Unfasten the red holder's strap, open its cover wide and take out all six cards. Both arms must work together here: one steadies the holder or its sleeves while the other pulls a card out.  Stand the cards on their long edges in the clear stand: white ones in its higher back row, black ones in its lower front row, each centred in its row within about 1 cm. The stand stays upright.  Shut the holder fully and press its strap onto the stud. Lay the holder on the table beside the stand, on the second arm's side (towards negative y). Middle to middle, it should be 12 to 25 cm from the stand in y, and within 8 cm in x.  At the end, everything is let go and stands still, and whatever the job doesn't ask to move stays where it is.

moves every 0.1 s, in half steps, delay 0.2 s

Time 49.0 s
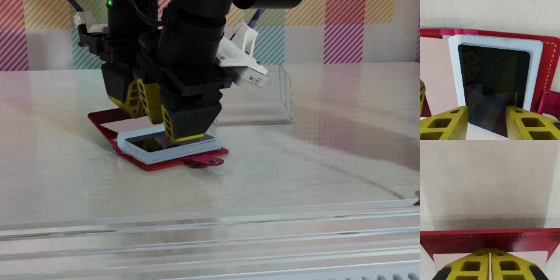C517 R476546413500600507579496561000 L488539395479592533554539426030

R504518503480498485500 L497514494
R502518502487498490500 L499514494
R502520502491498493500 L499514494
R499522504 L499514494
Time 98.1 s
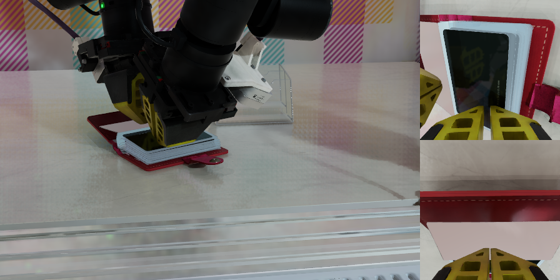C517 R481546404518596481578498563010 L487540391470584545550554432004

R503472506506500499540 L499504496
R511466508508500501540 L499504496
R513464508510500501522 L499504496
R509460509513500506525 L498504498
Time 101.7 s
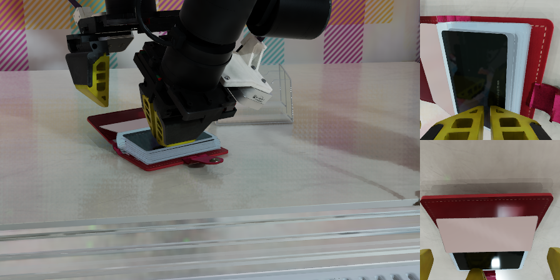C517 R480540410512599492579496562092 L487540391470585544549553431004

L488502510
L488502510
L495490503500496500496
L505478497
L509464493
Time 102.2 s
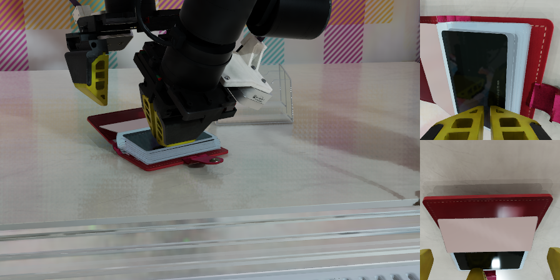C517 R480540410512599492579496562092 L487540391471585544549553431002

L514452488500496498500
L516458488
L513464492506498501500
L513470494508500503500
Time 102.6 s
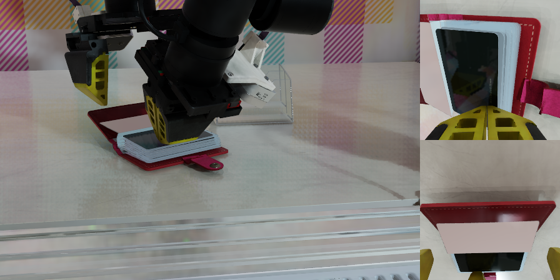C517 R480540410512599492579496562092 L489540390472587540551549429000

L508476499510500503500
L507480505512498504500
L505484507512498502500
L505482507512500502500
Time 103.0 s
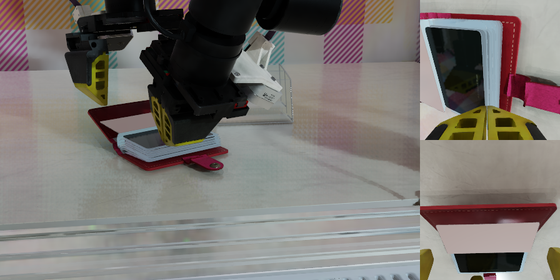C517 R480540410512599492579496562092 L490540388472588538551547428000

L505480509512500502500
L505478509512500502500
L505478509512500502500
L505478509512500502500
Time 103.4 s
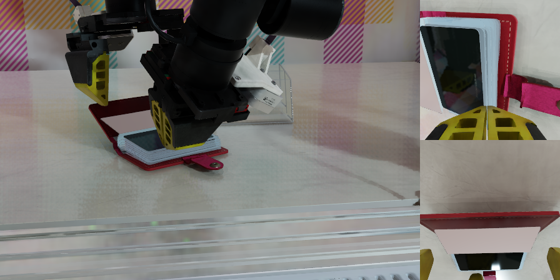C517 R480540410512599492579496562092 L490541387471588538551547428000

L505478509512500502500
L505478511512500502500
L502478512512500502500
L500480512510500501500
L497484510506500503500
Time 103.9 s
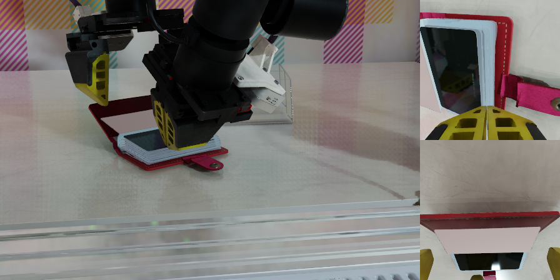C517 R480540410512599492579496562092 L491540387472587540552549430000

L497488506
L500492502
L498496500
L500498500
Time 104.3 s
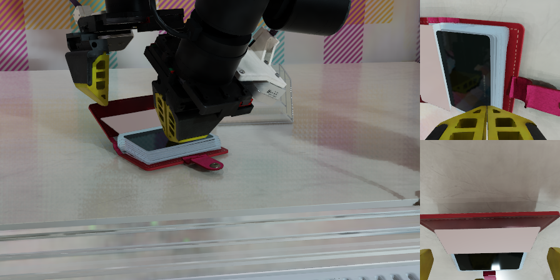C517 R480540410512599492579496562092 L491539388470586542551551431000

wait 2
L502504498
L503510496
L505510497
L505514497
L505518497
L503522496
L503524496
L503524496
L502524498
L502524498
L502524498
L501522496
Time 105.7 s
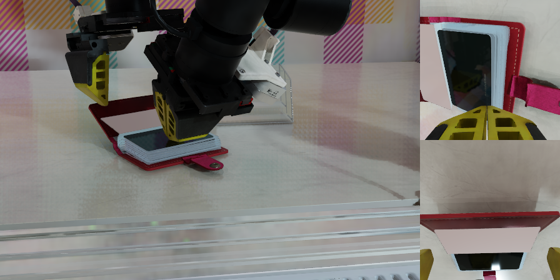C517 R480540410512599492579496562092 L491539388470586542551551431000

L499516496
L500508498
L500504498
hold
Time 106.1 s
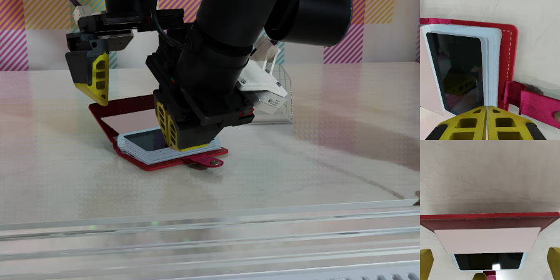C517 R480540410512599492579496562092 L491541388471586542551551431000

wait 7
L496502501
L493504505
L491504507
L491502509
L490502513
L488502514
L486502516
L483502518
L483502518
L485502518
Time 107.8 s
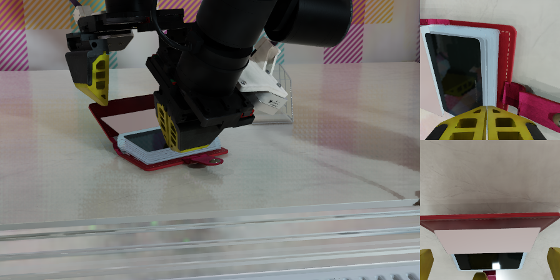C517 R480540410512599492579496562092 L491541388471586542551551431000

L485502518
L483502518
L483502518
L483502518
L485502518
L483502518
L483502518
L483498518
L483498518
L483498518
L485498518
L483486518
L483482518
L483480518
L485478518
L486476516
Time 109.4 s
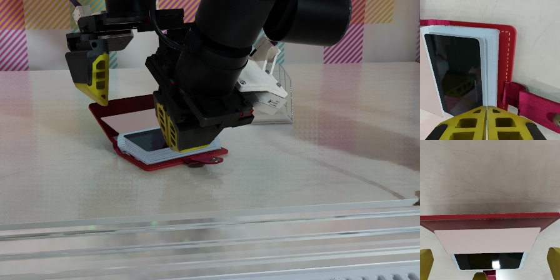C517 R480540410512599492579496562093 L491541388471586542551551431000

L488476514
L486474516
L483472518
L483472520
L483470522
L483472520
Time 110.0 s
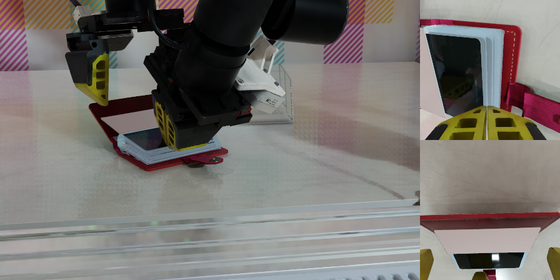C517 R480540410512599492579496562093 L490541389471586542551551431000

L483472520
L483472520
L483472522
L485472520
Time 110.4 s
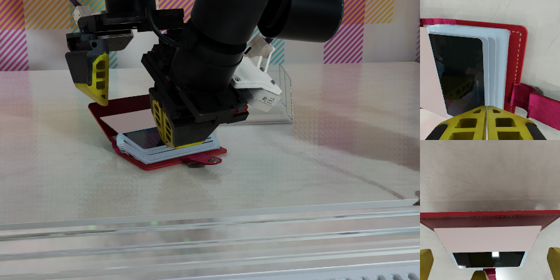C517 R480540410512599492579496562093 L490541390471586542551551431000

L486472516
L490474513
L492472511
L492472511
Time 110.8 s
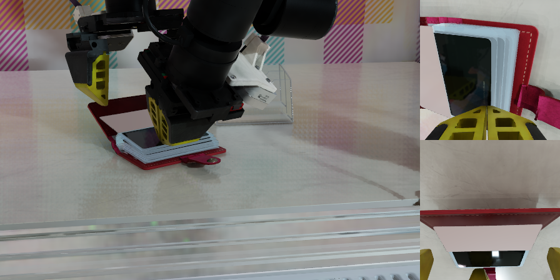C517 R480540410512599492579496562093 L489541391470586541551551431000

L492472511
L500500500500500500500
L500500500
hold
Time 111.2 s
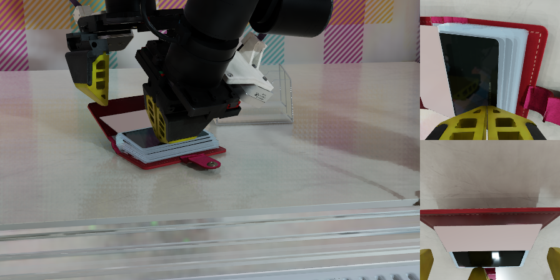C517 R480540410512599492579496562093 L488540392470586541552551431000

hold
L505500497
L505500497
L504500499
hold
L502504498
L502508498502502498500
L502510498
L505510497
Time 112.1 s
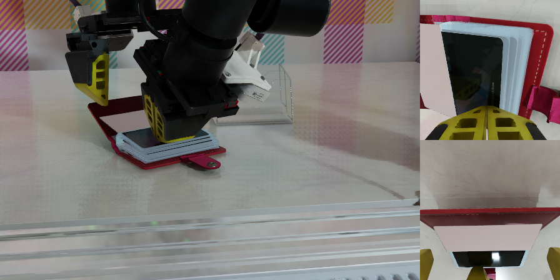C517 R480540410512599492579496562093 L487540392469586541552551431000

L507510495
L509510491
L512510488
L512510486
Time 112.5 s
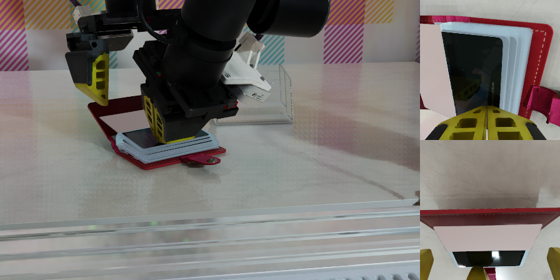C517 R480540410512599492579496562093 L487540392470586542551552431000

R505502493506500503460 L512508484
R512504488511500508460 L512506486
R515502482514500512460 L519498482
R500486486521500521460 L525488479
